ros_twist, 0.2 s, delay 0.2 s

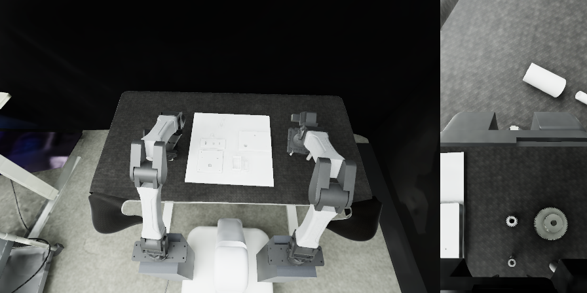R 411 -289 55, 44 -4 -90, -9 -100 0, 38. L 386 259 31, -14 46 -87, 97 25 -3, 10. Camera -122 18 969, 52 2 -85, 3 -100 -1

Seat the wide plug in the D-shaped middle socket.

right_twist: {linear: {x: 0.000, y: 0.000, z: 0.000}, angular: {x: 0.00, y: 0.00, z: 0.00}}
right_gripper: {position: 0.038}
left_twist: {linear: {x: 0.019, y: -0.048, z: 0.038}, angular: {x: -0.04, y: 0.01, z: -0.65}}
left_gripper: {position: 0.000}
